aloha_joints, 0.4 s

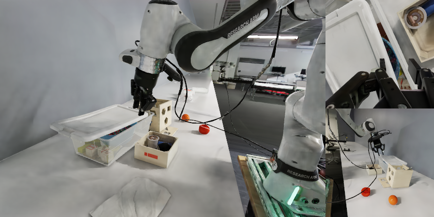R joints -5 -3 20 -125 -26 133 -22, 573 91 183, 28 -27 -92, -76 52 -38, 39. Camera 347 609 362, 24 -93 -29, -96 -27 8
[-0.090, -0.044, 0.355, -2.186, -0.455, 2.321, -0.387, 0.45]

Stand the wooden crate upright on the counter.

[-0.093, 0.015, 0.336, -2.088, -0.532, 2.331, -0.692, 0.44]
